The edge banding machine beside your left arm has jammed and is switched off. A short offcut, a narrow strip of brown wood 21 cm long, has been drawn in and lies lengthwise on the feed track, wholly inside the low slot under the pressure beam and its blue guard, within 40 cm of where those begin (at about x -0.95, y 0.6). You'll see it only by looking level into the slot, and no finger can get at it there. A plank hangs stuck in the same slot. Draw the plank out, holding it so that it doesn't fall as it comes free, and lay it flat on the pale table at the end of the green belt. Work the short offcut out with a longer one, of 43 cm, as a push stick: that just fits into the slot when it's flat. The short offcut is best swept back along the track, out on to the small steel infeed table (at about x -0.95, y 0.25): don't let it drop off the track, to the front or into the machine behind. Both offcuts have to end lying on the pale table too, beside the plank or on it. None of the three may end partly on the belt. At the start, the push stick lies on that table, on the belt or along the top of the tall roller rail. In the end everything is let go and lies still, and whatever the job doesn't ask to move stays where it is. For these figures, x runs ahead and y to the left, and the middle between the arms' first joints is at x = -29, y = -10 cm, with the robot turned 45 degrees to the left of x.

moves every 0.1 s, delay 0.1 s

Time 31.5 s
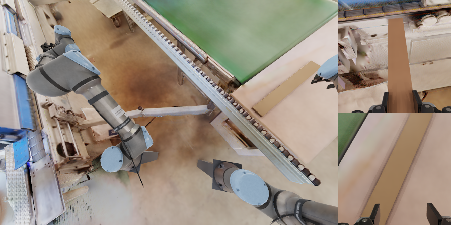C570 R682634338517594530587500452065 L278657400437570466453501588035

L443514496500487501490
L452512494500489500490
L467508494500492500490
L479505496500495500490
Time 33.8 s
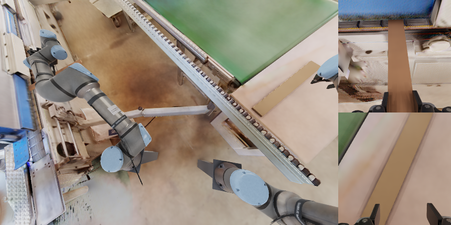C570 R682634338517594530587500452065 L253661394443570457441501581035

L496502497
L498505499
L499506500
L499505500
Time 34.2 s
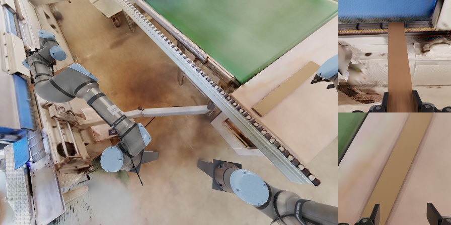C570 R682634338517594530587500452065 L251661393443570457441500581035

L497504498
L495503496
L492502494
L489502492
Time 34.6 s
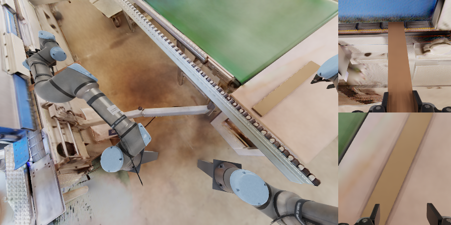C570 R682634338517594530587500452065 L251662392442570457441500581035

L484500489
L480499487
L474499483
L470499480
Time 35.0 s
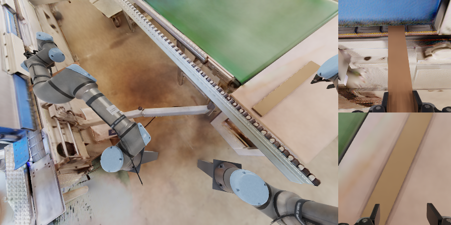C570 R682634338517594530587500452065 L247662390443570457441501581035

L470500480
L473500481
L480500486
L487500491
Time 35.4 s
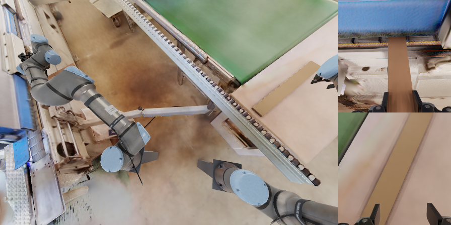C570 R682634338517594530587500452065 L241661385443570457441501581035

L493501496
L496501498
hold
hold
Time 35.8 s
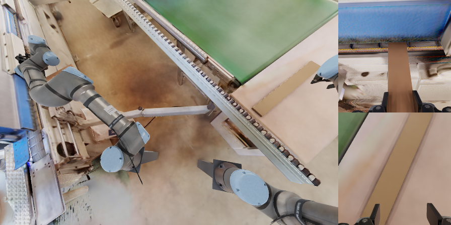C570 R682634338517594530587500452065 L238661383443570457441501581035

hold
L502500502
L502500501
L502500501
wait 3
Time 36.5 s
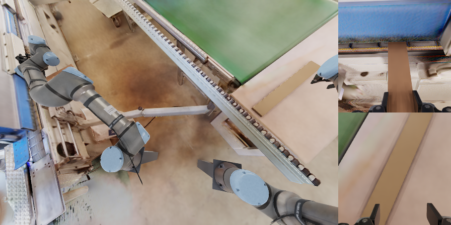C570 R682634338517594530587500452065 L238662383443570458441500581035

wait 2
L499498500
L499498500
L503498495
L506497490
L512498482
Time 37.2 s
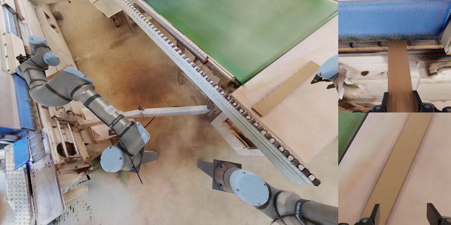C570 R682634338517594530587500452065 L239662383443570457441501581035

L516499476
L521500469
L525500465
L530500458
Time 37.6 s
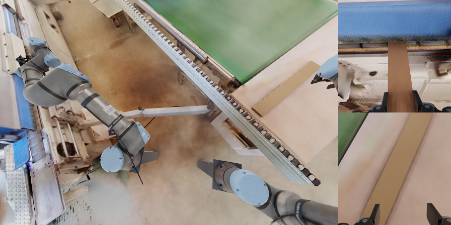C570 R682634338517594530587500452065 L242661378443570457441501581035

L533500454
L536501450
L538501448
L539501446
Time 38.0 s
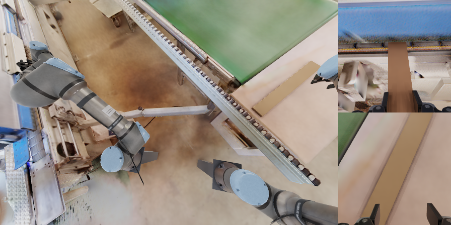C570 R682634338517594530587500452065 L250661368443570457441500581035

L539501446
L540502445
L540502446
L540502446
